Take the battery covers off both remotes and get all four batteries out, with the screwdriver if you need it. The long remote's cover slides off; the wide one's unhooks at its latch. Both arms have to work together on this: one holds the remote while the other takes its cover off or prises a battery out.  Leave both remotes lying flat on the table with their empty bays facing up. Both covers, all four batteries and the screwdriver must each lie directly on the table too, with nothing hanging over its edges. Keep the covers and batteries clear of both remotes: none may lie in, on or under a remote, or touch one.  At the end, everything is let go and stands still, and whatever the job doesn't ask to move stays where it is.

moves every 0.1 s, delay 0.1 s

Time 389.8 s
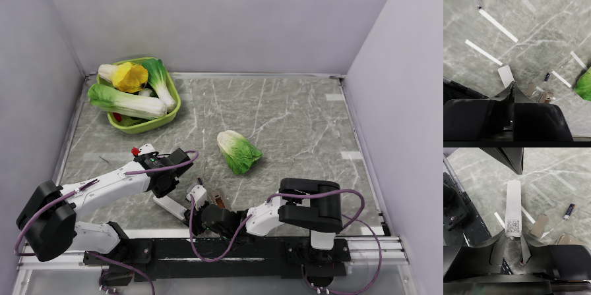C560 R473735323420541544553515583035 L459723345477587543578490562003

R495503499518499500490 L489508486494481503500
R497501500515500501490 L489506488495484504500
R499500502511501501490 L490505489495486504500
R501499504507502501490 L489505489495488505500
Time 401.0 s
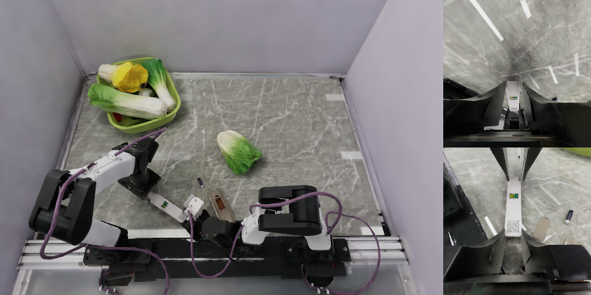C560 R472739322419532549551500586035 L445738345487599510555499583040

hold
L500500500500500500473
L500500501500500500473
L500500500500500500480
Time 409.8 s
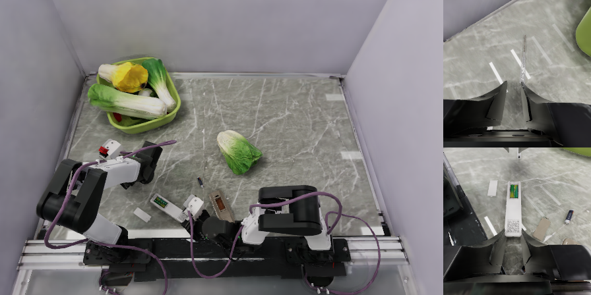C560 R472739322419532549551500586035 L417734363427555540550504587034

L497490519509500510500
L498490518509501509500
L498490517509501509500
L498491516508500509500
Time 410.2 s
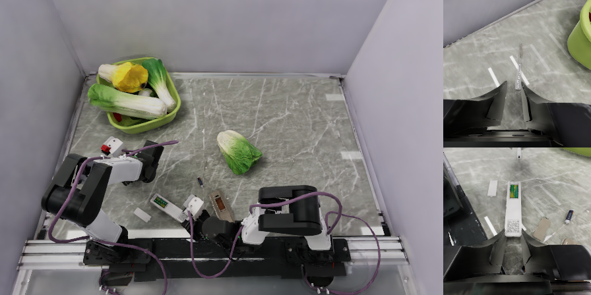C560 R472739322419532549551500586035 L416734366423548542549503587034

L497493513507500509500
L498494509505500507500
L500492507505500505500
L500492504504500504500
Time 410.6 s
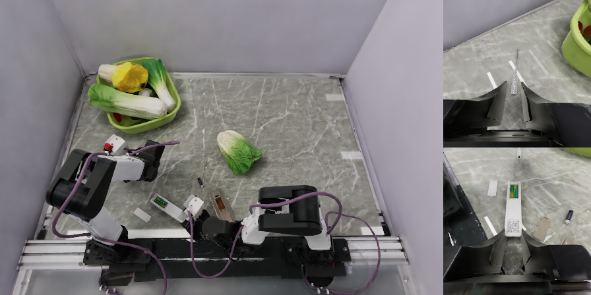C560 R472739322419532549551500586035 L415734369421542544549502587034

L500494503503500503500
L501495502502501503500
L501495502502501503500
L501496501
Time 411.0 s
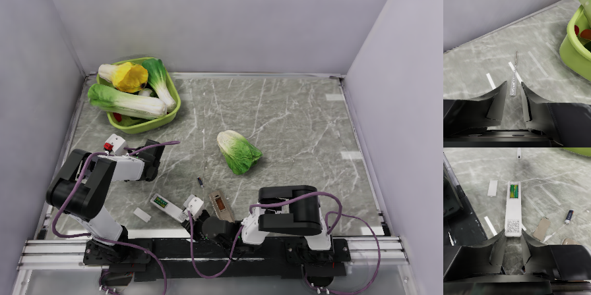C560 R472739322419532549551500586035 L415733370420540545549502587034

L501497501
L501498501
hold
hold
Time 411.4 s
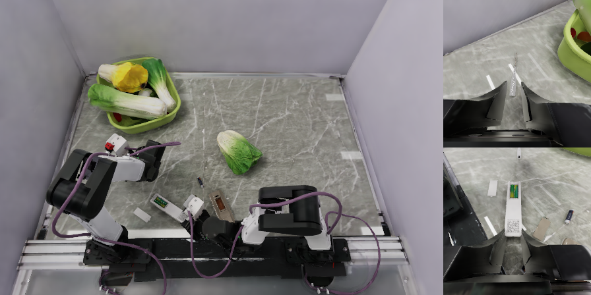C560 R472739322419532549551500586035 L415732370419538545550502587034

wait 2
L501506498500504499500
L502512497500508499500
L502512497500508499500
L505509504502506498500
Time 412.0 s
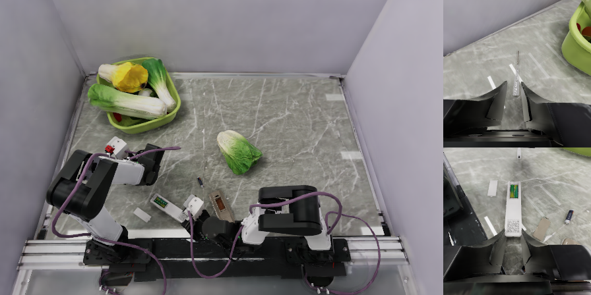C560 R472739322419532549551500586035 L414735367420538547552505585034

L508505512504505496500
L507507511504503495500
L505512506501503496500
L505515504500502496500
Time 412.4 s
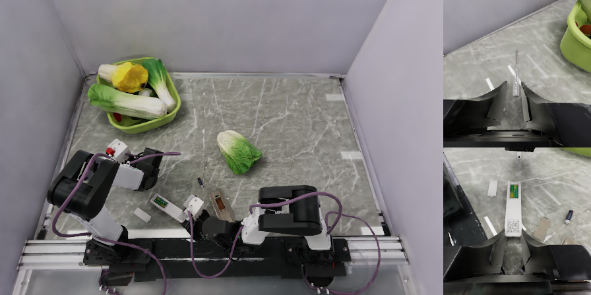C560 R472739322419532549551500586035 L414736368421536550555503584034

L505515503500502496500
L504513504500502496500
L505510503500502496500
L505507504500502496500
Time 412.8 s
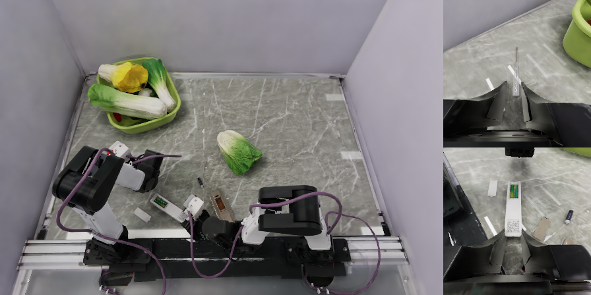C560 R472739322419532549551500586035 L414739368421536550555503584034

L505506504500502496500
L504506503499502496500
L504506503499502496500
L504505502499502497500
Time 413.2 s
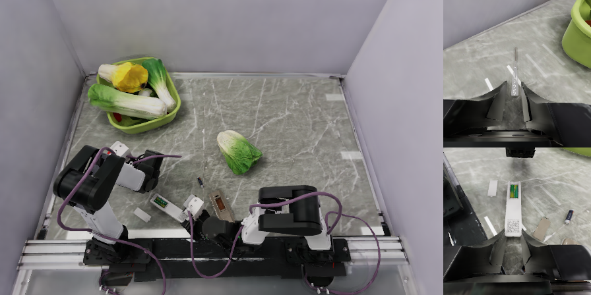C560 R472739322419532549551500586035 L414739369422536551555502583034

L502504501
L501503500
L501503500
L500503499
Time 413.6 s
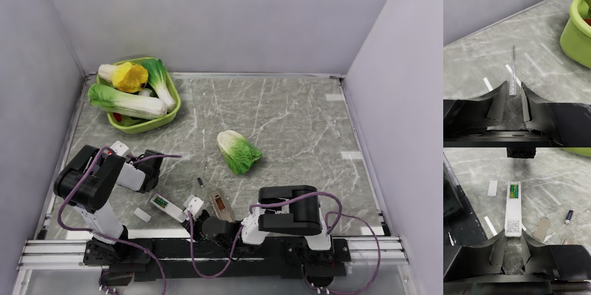C560 R472739322419532549551500586035 L415740369423537552556501583034

L500503498
L500503498
L501503498
L501503498
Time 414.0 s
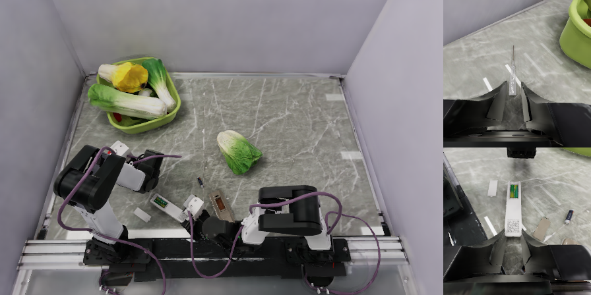C560 R472739322419532549551500586035 L415740370423537552556500583034

L500502498
L500502498
L500502498
L500502498498500500472
L499502498498500500472
L499502498498499500480
L499501498499499500492
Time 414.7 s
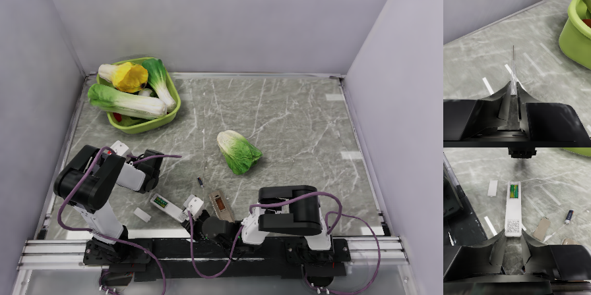C560 R472739322419532549551500586035 L415740370424537553557500582014

L500501498499500500492
L499501498498500501492
L499499498
L499496498
L500494498
L499491498
L499489498
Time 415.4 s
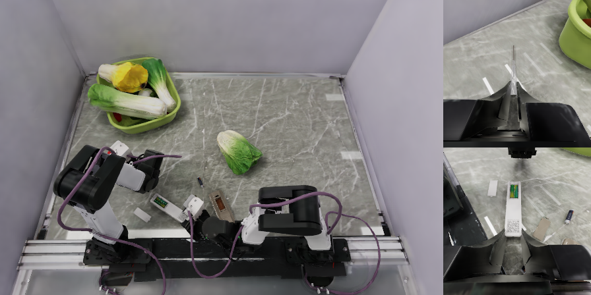C560 R472739322419532549551500586035 L415740369424538552557501582014

L499487499
L500481502
L500475504
L500469506504498500490
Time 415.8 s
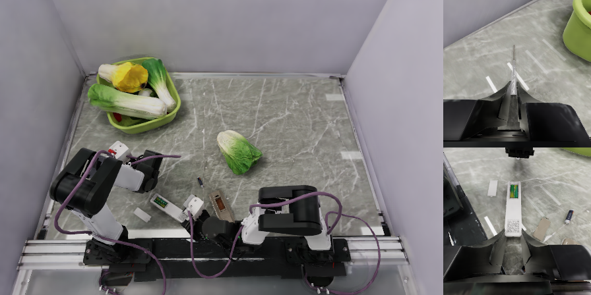C560 R472739322419532549551500586035 L415740367424541551558505581014

L501464510507498500490
L501466513509497501490
L500472513509497501490
L499478512509497501490
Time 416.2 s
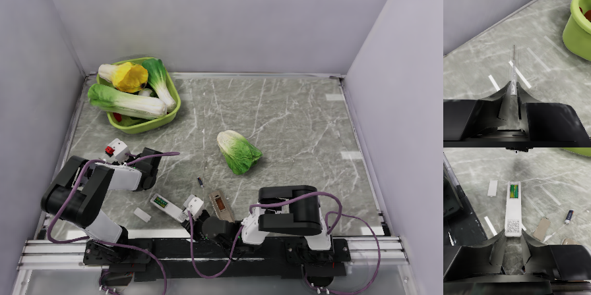C560 R472739322419532549551500586035 L415736366425544550559508581014

L499479513510497501490
L500478514511497501490
L500478514511497501490
L500479514510497501490
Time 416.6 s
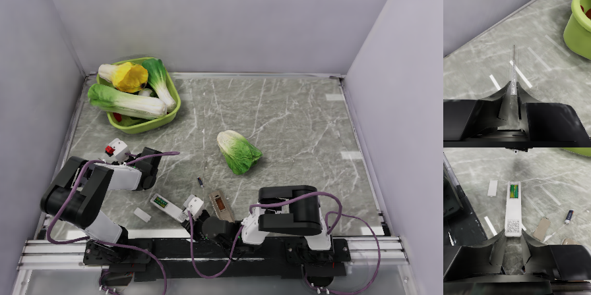C560 R472739322419532549551500586035 L416735366425544550559507581014

L499482511509497501490
L498489505506497502490
L498495501503498502490
L498498500
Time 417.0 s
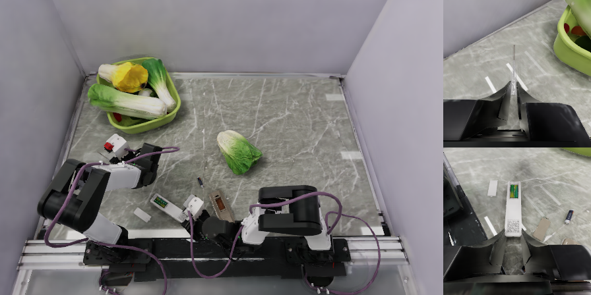C560 R472739322419532549551500586035 L416731369424539552557502582014

hold
hold
hold
L501502500
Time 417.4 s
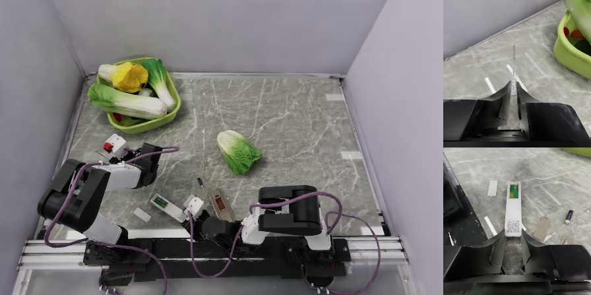C560 R472739322419532549551500586035 L415730369423538551556502583014

L501502500
L500502499
L500502499
L500502499
L500502499
L506498494495500492490
L511493488490500485490
L517488483486499479490
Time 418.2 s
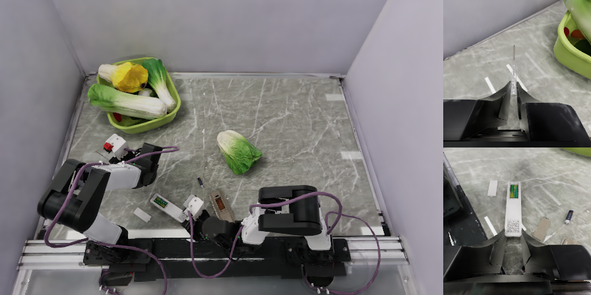C560 R472739322419532549551500586035 L416730369424540551556502583014

L520486479484499475490
L519493471480499474490
L518499464476499474490
L518499462475499473490
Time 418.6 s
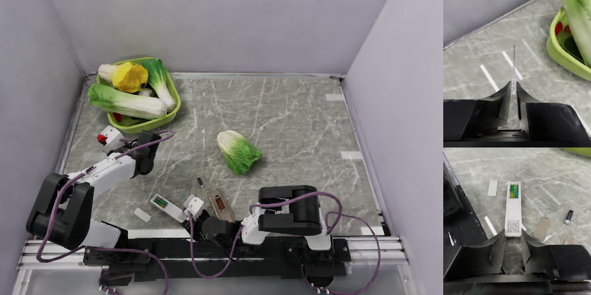C560 R472739322419532549551500586035 L422722367436561546555496583014

L520495464476499473490
L522493465477499472490
L523491465477500472490
L525491466477500471490
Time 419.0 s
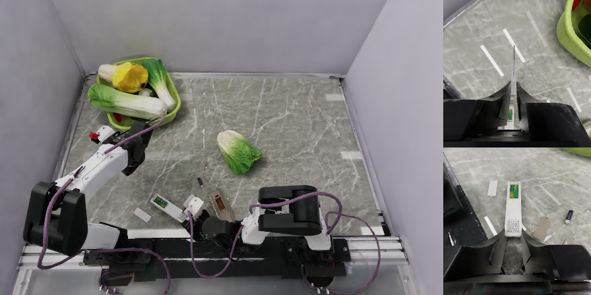C560 R472739322419532549551500586035 L426719362449579534553497585014

L527489466478501471490
L528489468478502471490
L530488468478503471490
L531488469478504470490
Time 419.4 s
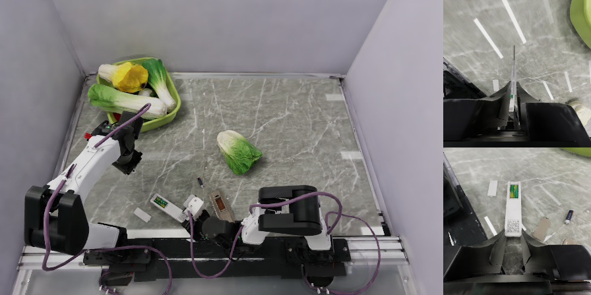C560 R472739322419532549551500586035 L432715357470593522550496586014

L532489470477504470490
L533489471477505470490
L533488473478505469490
L533486475479505470490
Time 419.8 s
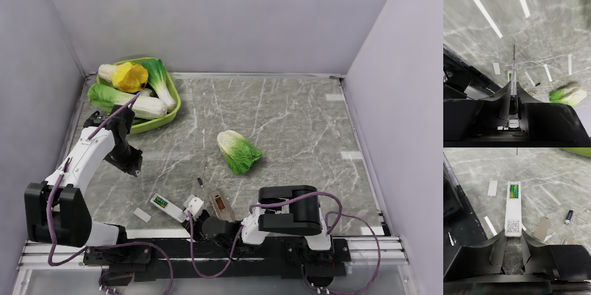C560 R472739322419532549551500586035 L438711352493600507550498586014

L531485476481505472490
L528486478484505475490
L525488480486504477490
L522490482487503480490
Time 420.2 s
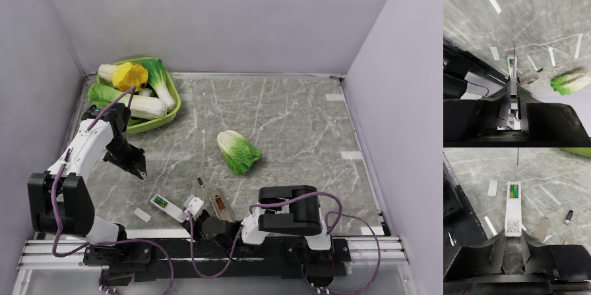C560 R472739322419532549551500586035 L444709349513599494552499585014

L519492485489502483490
L515495488491502486490
L511498490493501489490
L509501491494501491490
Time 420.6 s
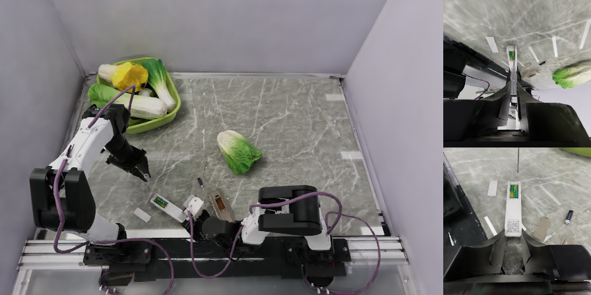C560 R472739322419532549551500586035 L447708347522597488553498584014

L508503491494501492490
L507503491494500493490
L507502490494500493490
L507502489494500493490
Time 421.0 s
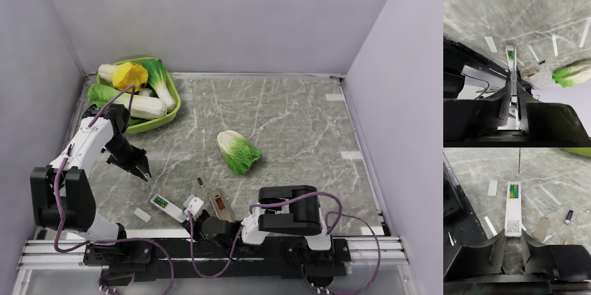C560 R472739322419532549551500586035 L448708348523596488554498584014

L507502489494500493490
L507501489494500493490
L506500490495500494490
L505499493496501495490
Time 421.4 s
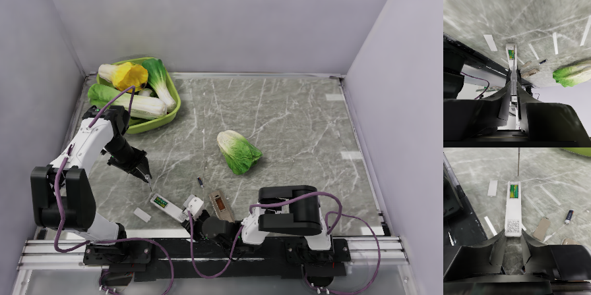C560 R472739322419532549551500586035 L448709347526596486553498584014

L503499494497501497490
L502499495
L500499496
L500499498
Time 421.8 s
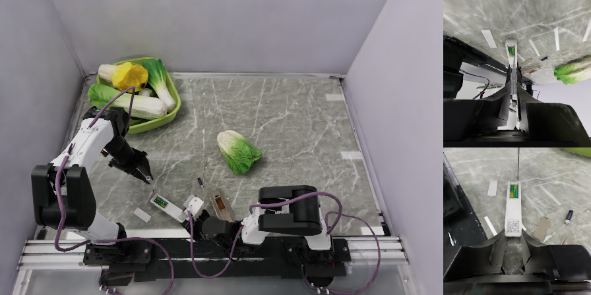C560 R472739322419532549551500586035 L450709345530594483554498584014

L499500499
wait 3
L501501499
L503501498
L505502496
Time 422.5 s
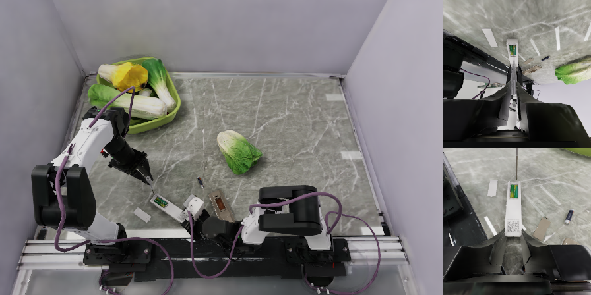C560 R472739322419532549551500586035 L450709344530594482554499584014

L507501496
L506500498
L505498501503499501490
L504497503503498501490
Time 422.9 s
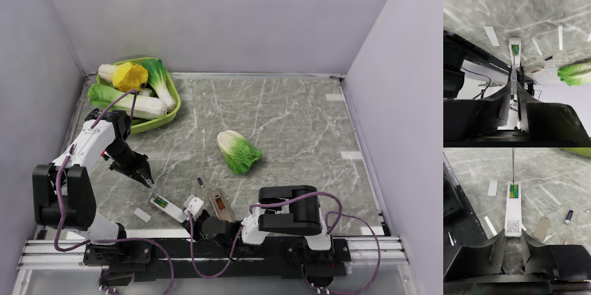C560 R472739322419532549551500586035 L450710343529593480555501584014

L503497503503498500490
L503498503503498500490
L503498503504499500490
L503498503503499500490
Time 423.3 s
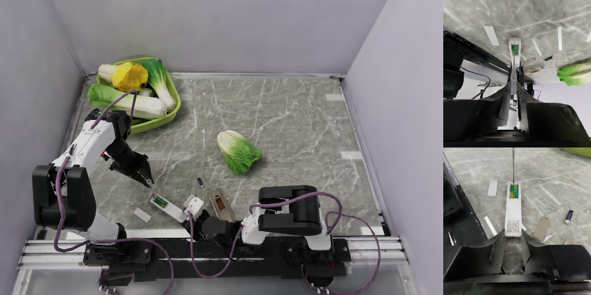C560 R472739322419532549551500586035 L450710343529594481554501584014

L503499503
L502500503
L501500502
hold
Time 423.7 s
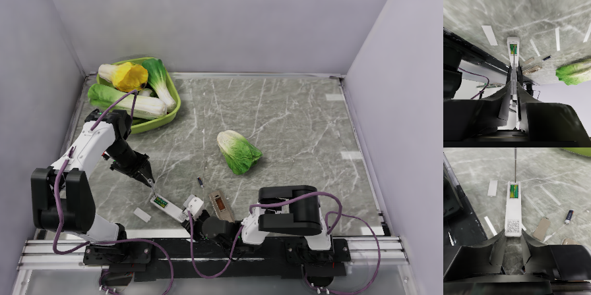C560 R472739322419532549551500586035 L451709343529594483553499585014

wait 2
L500503501
L500505501
L500505501
L500505500
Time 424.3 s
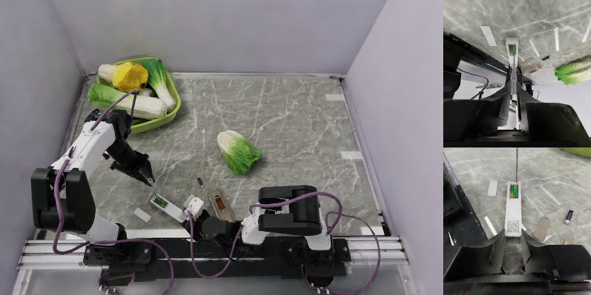C560 R472739322419532549551500586035 L451709344529594484553498585014

L500504499
L500503499
L500504498
L501504497
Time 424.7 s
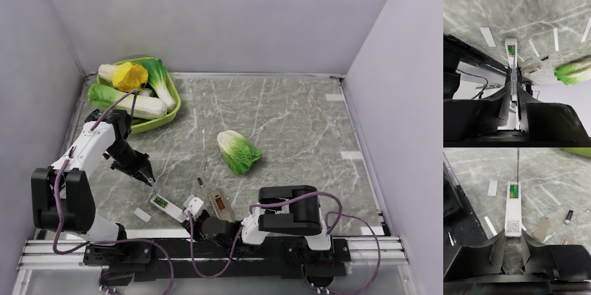C560 R472739322419532549551500586035 L451710344530594484553497585014

L501504497
L502502498
L502502499
L502502498
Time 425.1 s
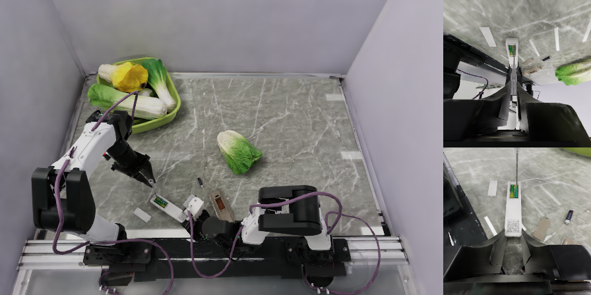C560 R472739322419532549551500586035 L451710344530594484553498585014

L502502498
L502502498
L501504499
L500506499
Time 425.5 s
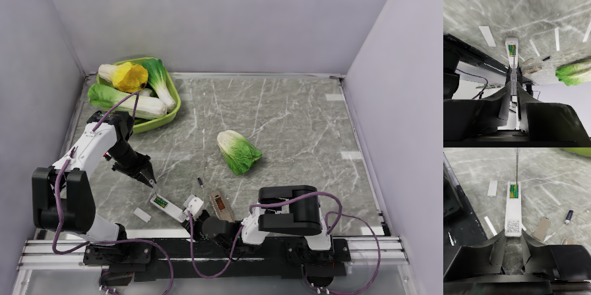C560 R472739322419532549551500586035 L452711343529594483553498585014

L500506499
L500503499
hold
hold
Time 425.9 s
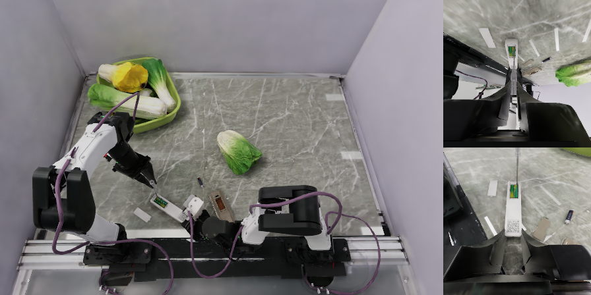C560 R472739322419532549551500586035 L452712343529594484553498585014

L497502501498501498490
L495504502496501495490
L492505504494501492490
L491504504493501489490
L490503505493502489490
L490504505493503489490
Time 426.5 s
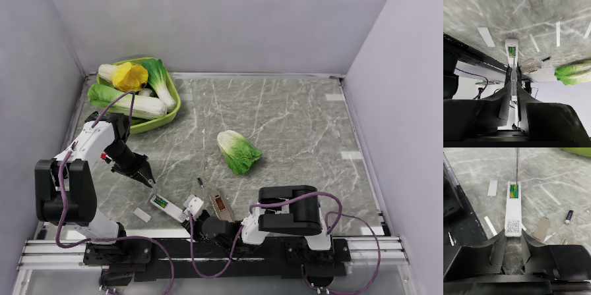C560 R472739322419532549551500586035 L450713344537591479551499586014

L490505506494504489490
L489506506494504489490
L488506506495504490490
L488507506495504490490
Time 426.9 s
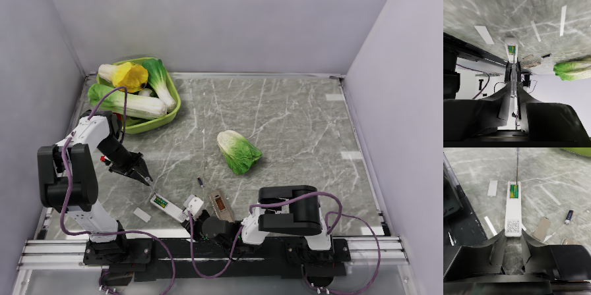C560 R472739322419532549551500586035 L448713346548583472550500586014

L488508506496504490490
L488508506496504490490
L487508506496504490490
L486509506496504490490
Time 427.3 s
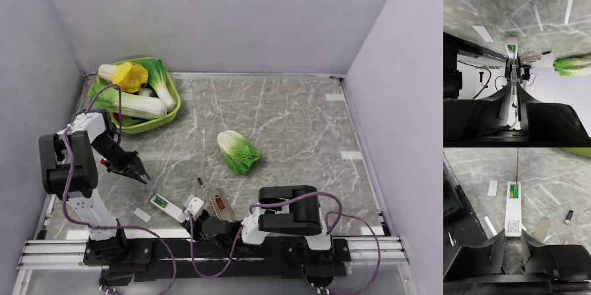C560 R472739322419532549551500586035 L446714347557575466550501587014

L489508505498504493490
L491507503501504496490
L493506502503505500490
L493505502503504501490
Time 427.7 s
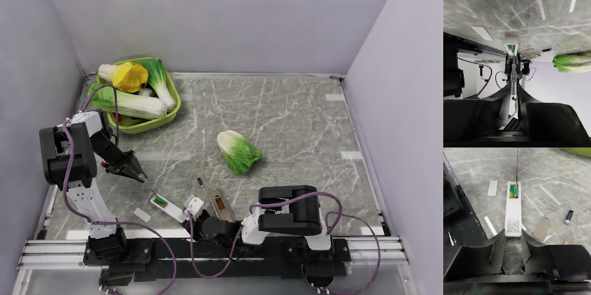C560 R472739322419532549551500586035 L444715348563568463550501587014

L495504501504504503490
L497502500505503506490
L499501499506503508490
L500499499508503510490
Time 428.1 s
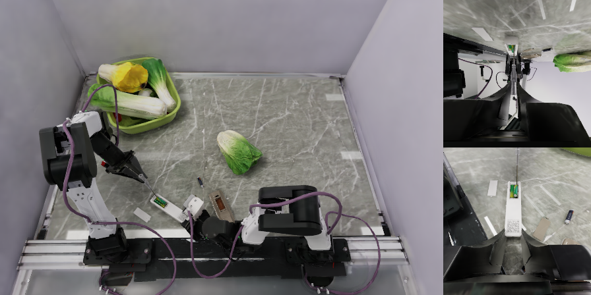C560 R472739322419532549551500586035 L444715348563568463550500586014

L501498498508503511490
L500497498508501512490
L500497498507500511490
L500496498507499511490
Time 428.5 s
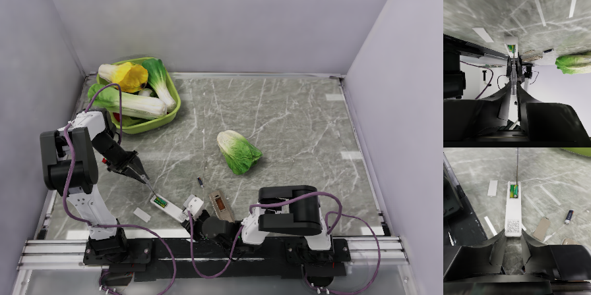C560 R472739322419532549551500586035 L446714347557574465553499585014

L500495498507499511490
L500494498507499511490
L500493497506499511490
L501493497506499511490
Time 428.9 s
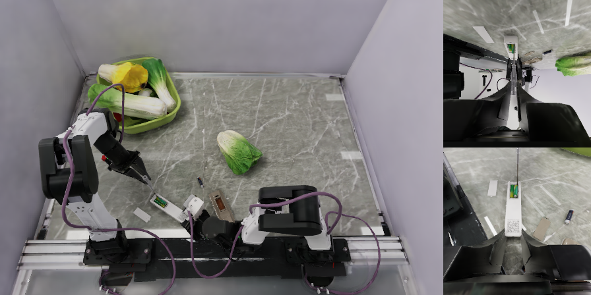C560 R472739322419532549551500586035 L448712346551581470554498584014

L503491495507499513490
L505490494508498515490
L506487493509498516490
L506486493509497516490
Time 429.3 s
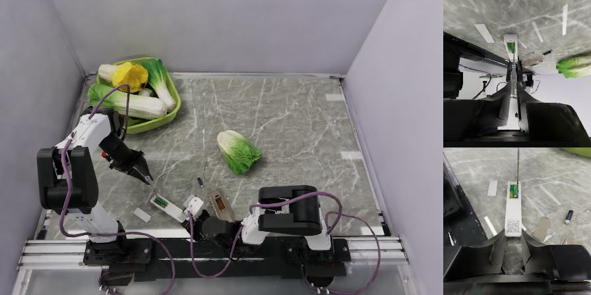C560 R472739322419532549551500586035 L450710345543587474555497583014

L509489488507497514490
L510492485504496512490
L507496486502496508490
L506498487501495506490
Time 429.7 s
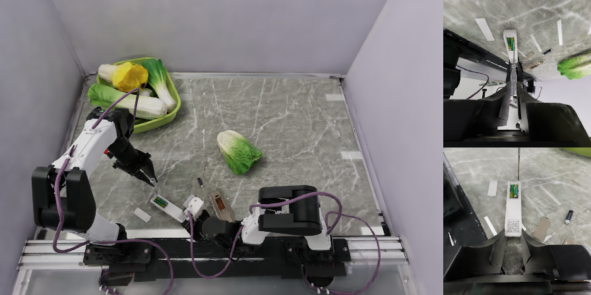C560 R472739322419532549551500586035 L454707342533593481557497582014

L505500489500496504490
L506500488500497503490
L505499490501497502490
L504499492501497502490
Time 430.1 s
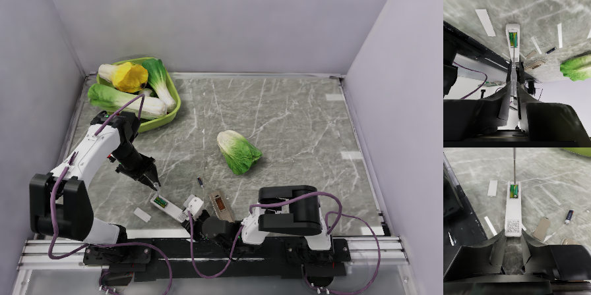C560 R472739322419532549551500586035 L456707339530593481555499583014

L504500492501497502490
L504502493
L504503493
L502502495
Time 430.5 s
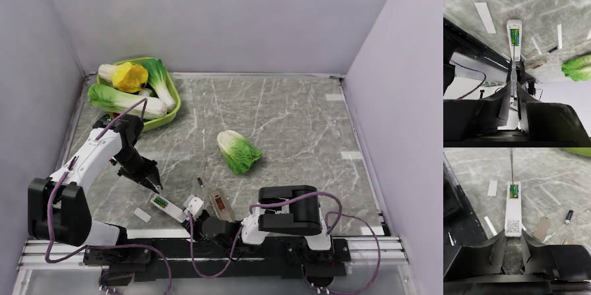C560 R472739322419532549551500586035 L458707337530594482555499584014

L501500497
hold
L499499499
L499499498
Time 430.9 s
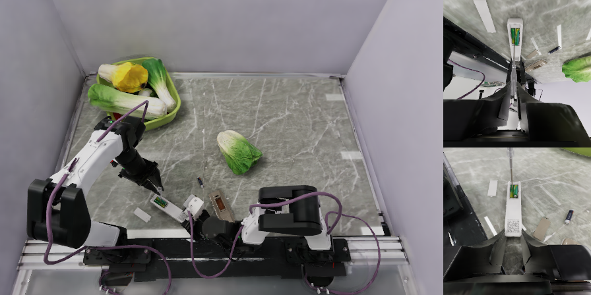C560 R472739322419532549551500586035 L459708336530594482554499584014

L499499498
L499499498
hold
hold
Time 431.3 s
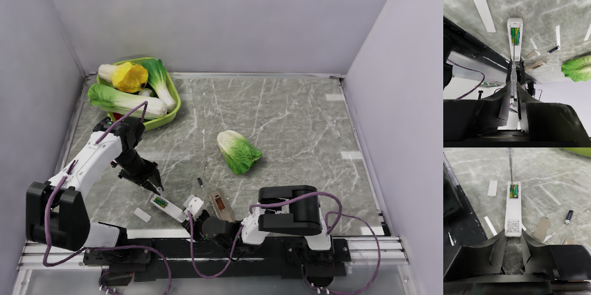C560 R472739322419532549551500586035 L459707336530594484553498585014

hold
hold
hold
hold
